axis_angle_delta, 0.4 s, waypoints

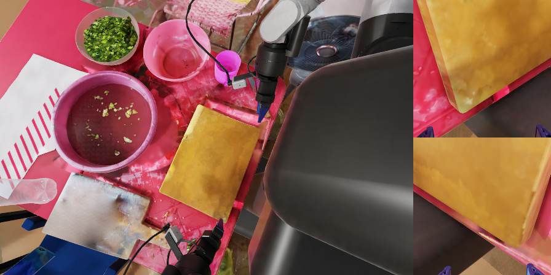R 122 -236 104, -14 61 -78, 22 -75 -63, 51. L 119 153 104, -7 -56 -82, -19 -80 56, 71. Camera 192 45 841, 8 -19 -98, -92 -40 0

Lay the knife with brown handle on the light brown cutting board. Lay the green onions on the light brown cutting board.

right position: 1.0 -3.9 -0.3; rotation: 0.09 -0.43 0.90 37.1; gripper: 4.4
left position: 1.1 5.8 -0.5; rotation: 0.24 -0.52 -0.82 31.9; gripper: 7.0
